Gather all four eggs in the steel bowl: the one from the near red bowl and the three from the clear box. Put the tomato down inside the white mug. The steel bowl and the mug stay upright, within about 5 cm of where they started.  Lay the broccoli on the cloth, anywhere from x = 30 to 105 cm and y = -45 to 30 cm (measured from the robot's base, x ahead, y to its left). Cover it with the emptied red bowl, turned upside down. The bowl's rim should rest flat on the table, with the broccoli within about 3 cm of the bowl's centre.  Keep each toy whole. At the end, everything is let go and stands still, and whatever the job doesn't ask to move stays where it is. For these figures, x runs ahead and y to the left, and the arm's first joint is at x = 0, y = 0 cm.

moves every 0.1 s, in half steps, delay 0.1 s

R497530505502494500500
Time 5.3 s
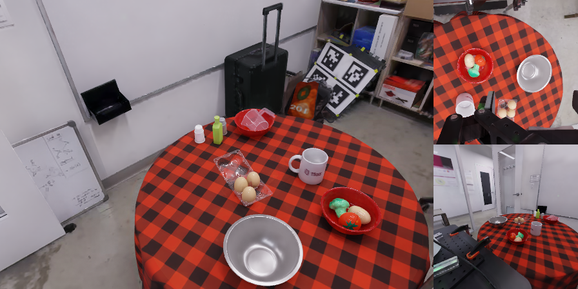C540 R599543370478595478424470443088e662480274

R495560507504488499500
R495560509504488499500
R493574511506484497500
R494582513506480497500
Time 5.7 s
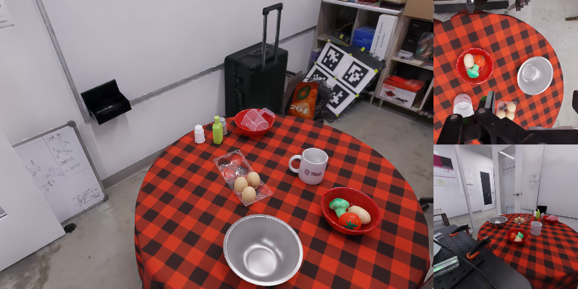C540 R598551370479595478426470440088e661480275

R494592515508478497500
R496570513506484497500
R496572515508482497500
R496574517508480499500
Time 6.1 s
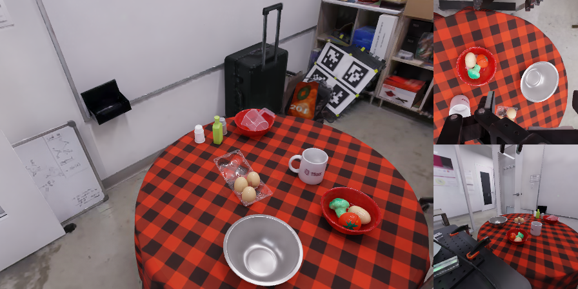C540 R597563371483596478431472433088e659479278

R496586517510478499500
R498566512508482499500
R498572512506482499471
R496576515508480499471
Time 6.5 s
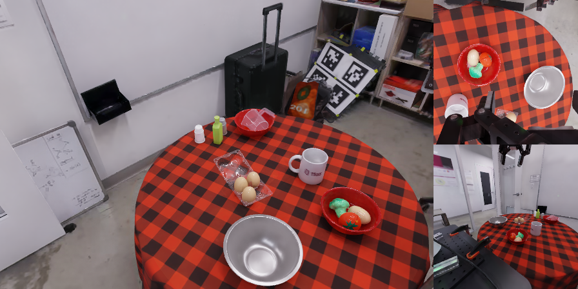C540 R596574373485597479437474427085e656478282

R496588517508478499475
R498568512508482497485
R498572514506482497500
R496576517508480497500
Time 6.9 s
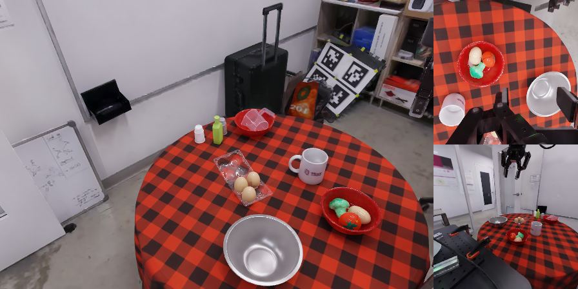C540 R595585374487597480443476422059e653478286

R495586519508478499500
R498568514506482499500
R496572515506482497500
R494576517508480499500
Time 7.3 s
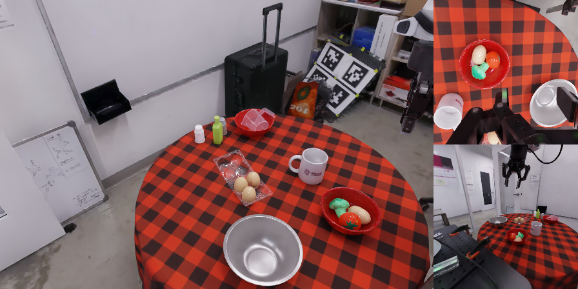C540 R594597375490598481450479416059e648478291

R490586517508478499500
R494568513506484499500
R492572513504484499500
R490576515506482501500
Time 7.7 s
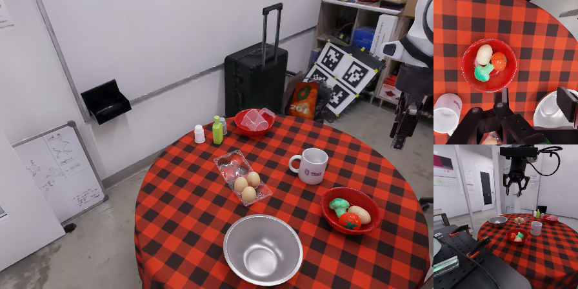C540 R594608377494598483457482412059e642479297

R488588516506480501500
R491568511504484501500
R490574514504484501500
R488578516506482501500
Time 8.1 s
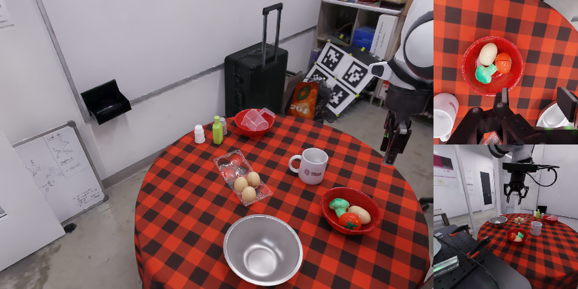C540 R593619378496599485464484408059e635480303

R486588518506480501500
R490568514504484501500
R489574512504486499500
R488578516506486501500
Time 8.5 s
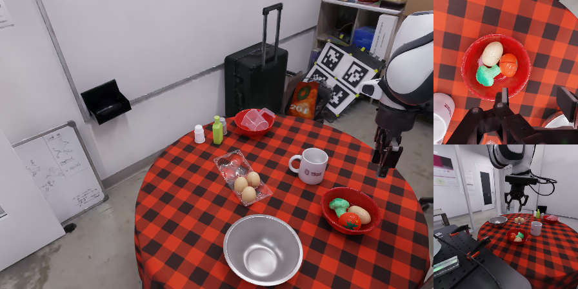C540 R592631379497599486472486405059e627484309

R484588518506484501500
R486568516504488501500
R490574515504490499500
R491572519502492502500
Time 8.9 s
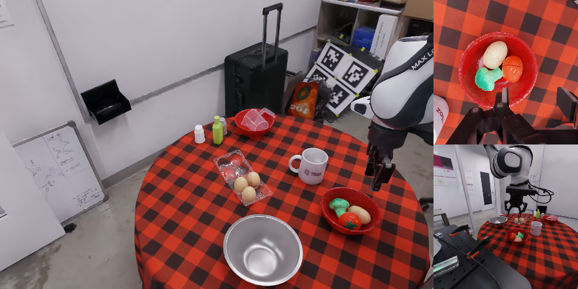C540 R591642379499599488477488403059e620488316

R491572521502492502500
R493568521502494502500
R493550521502494502500
R492542517
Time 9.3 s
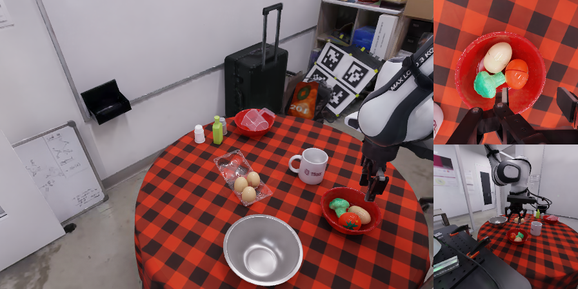C540 R591651380500599488480488403059e614493321

R490534517
R490528515
R492526515
R492524515
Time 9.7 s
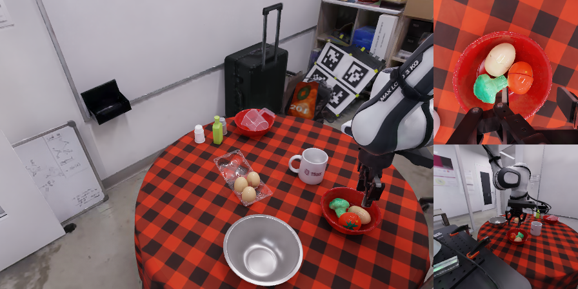C540 R591656380500599488481488403059e612496325

R494522515
R494522513
R494522513
R492516513
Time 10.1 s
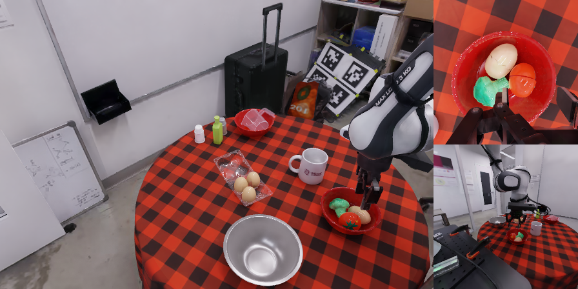C540 R591659380500599488481488403059e611498326

R492510513
R492506513
R492502513
R494500513
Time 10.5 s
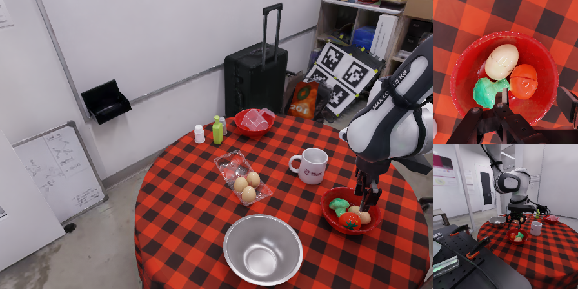C540 R590660380500599488481488402059e610499328

R495500511
R497500506
hold
hold
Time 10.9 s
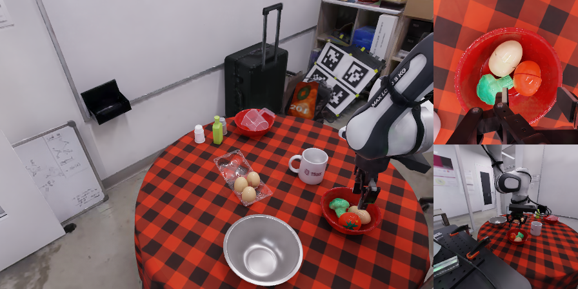C540 R590660382498599489482489402059e611499328

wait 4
R492506501
R482510502
R482524500
R488536500
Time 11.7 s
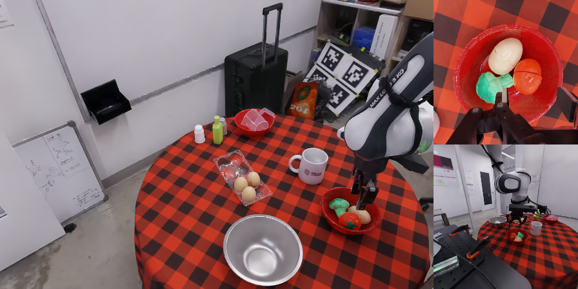C540 R588661382498599489482489402059e610501329

R494550497
R497560496
R500562498
R500560500
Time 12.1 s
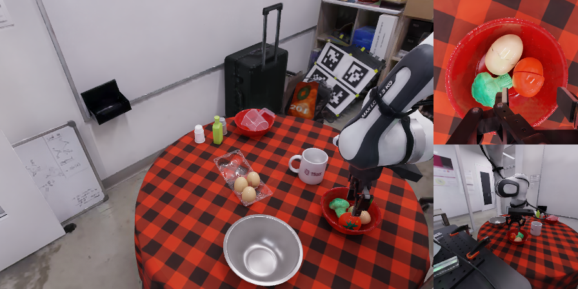C540 R587668381498599489482489402059e607505332

R500550502
R498540502
R500528500
R501520496
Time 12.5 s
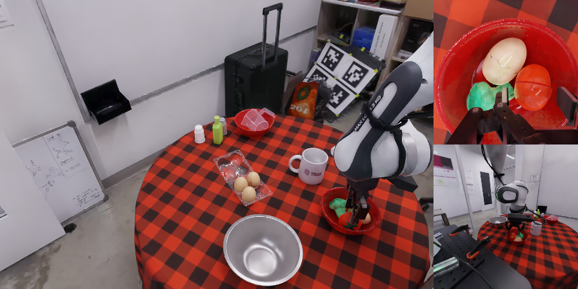C540 R588675380499599489481489402059e606510336

R501510496
R500504498
hold
hold
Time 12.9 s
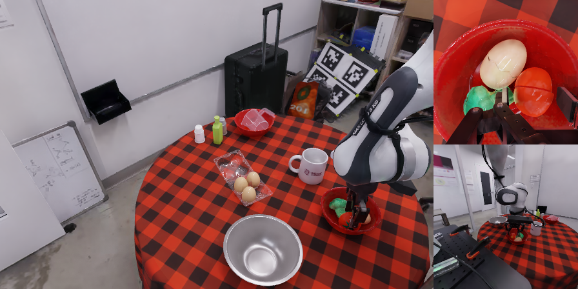C540 R588677380499599489482489402059e605511337

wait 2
R500498500500500500460
R500498500500500500460
R500498500500500500460
R500498500500500500460
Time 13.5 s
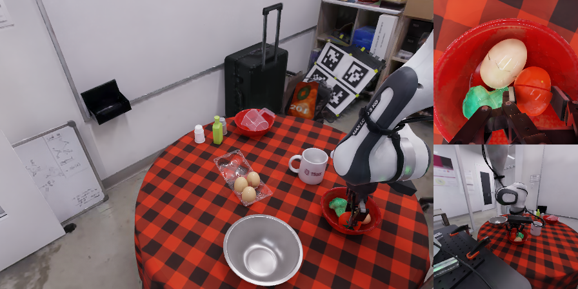C540 R588677380498599489482489402039e605511337

R502498500500500500461
R502498500500500500462
R502498500500500500462
hold
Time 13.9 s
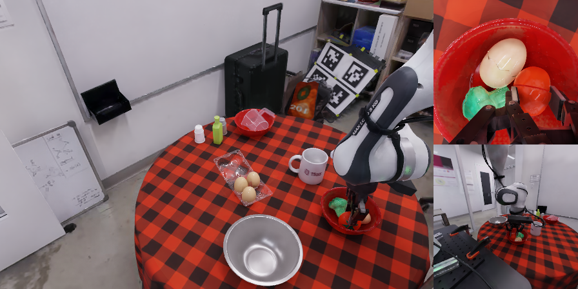C540 R588677380498599489482489402039e606511337

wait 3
R502490498
R503482495
R503472494
R505462493
R507448489
R508436487
R510414485
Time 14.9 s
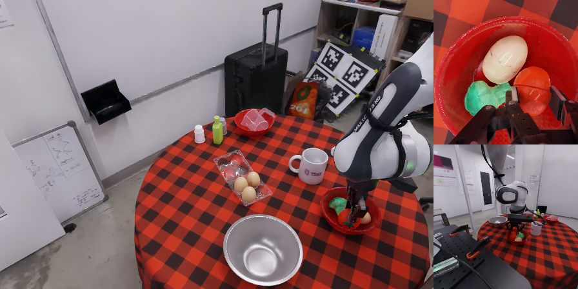C540 R587673381497600490481490402039e607508335

R507396481
R507386479
R505382475
R506412473
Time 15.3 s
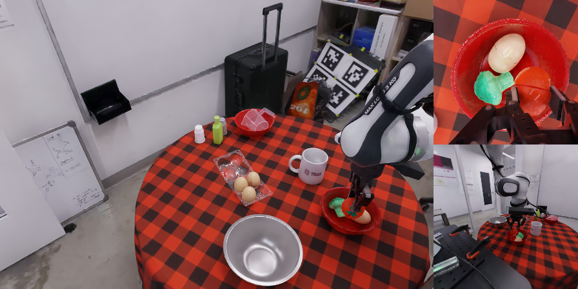C540 R587660382497600491483490402039e610501329

R506442471
R510470472495502495490
R511488474497502494490
R509492479497502494490
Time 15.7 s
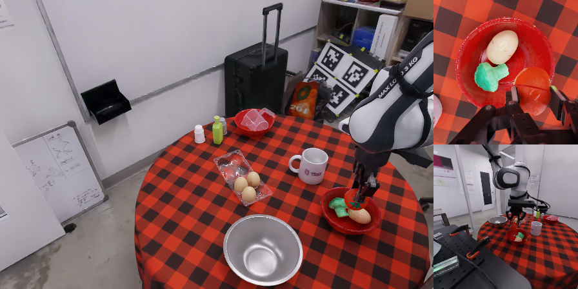C540 R587654381496599490483490402039e613495324

R508492483497502494490
R504490485
R501490492
R499492496
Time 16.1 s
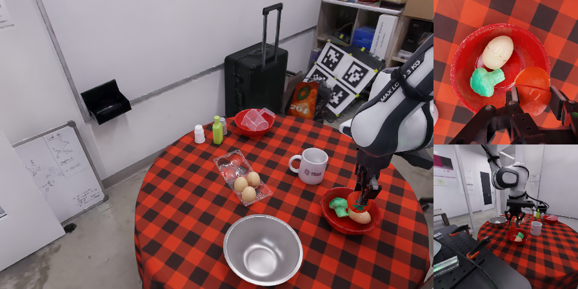C540 R588654379499599489482489402039e613495323

R502494498
hold
hold
hold
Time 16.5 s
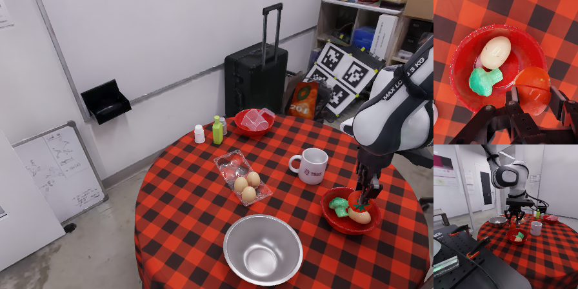C540 R588653378498599489482489402039e613494322

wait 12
R492496527502506500490
R485490553504510499490
R479484580506516497490
R475484596506518497490
R475488600505520495490
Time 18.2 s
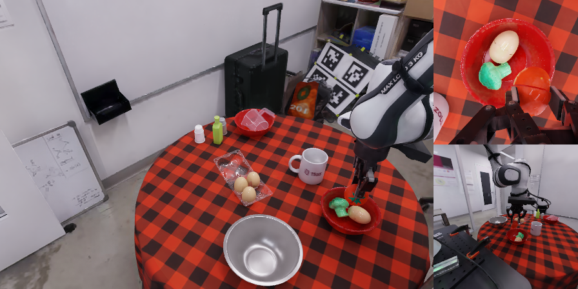C540 R586650386498600492476492403039e613495323

R473492601505520495490
R471494601505520495490
R471496601505520495490
R472496603505518493490
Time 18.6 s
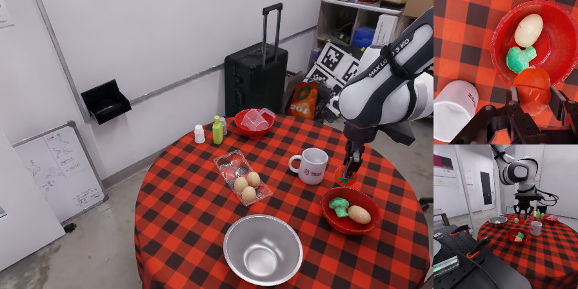C540 R583646400497600495467495406039e611497326

R470496605505518493490
R470498603505518493490
R470508603503516495490
R471516597503512495490
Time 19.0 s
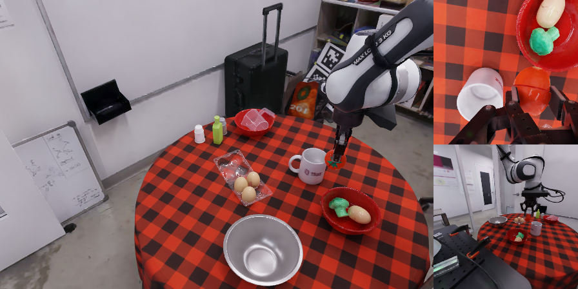C540 R579643413498600498459497409039e608502329

R474524588501510496490
R478526578501508496490
R484526559501506496490
R487526550
